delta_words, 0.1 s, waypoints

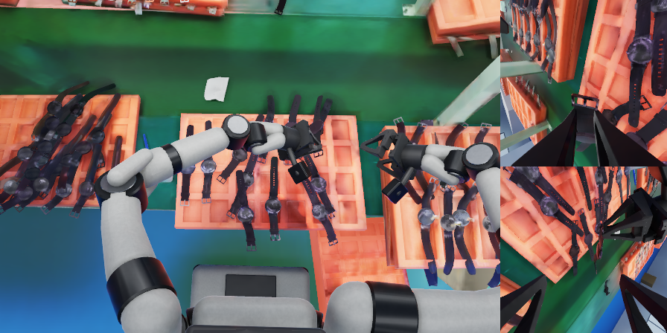R 301 936 334, -62 72 30, -65 -69 32, 79. L 175 1004 380, 75 66 5, -64 74 -20, 18. Camera 1171, 1 95 31, 100 -1 0

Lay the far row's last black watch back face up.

R right 28 up 12 near 9 tipaway 4 ccw 1 tipright 9 open 1 L right 20 down 13 away 11 tipaway 5 cw 3 tipleft 8 close 6
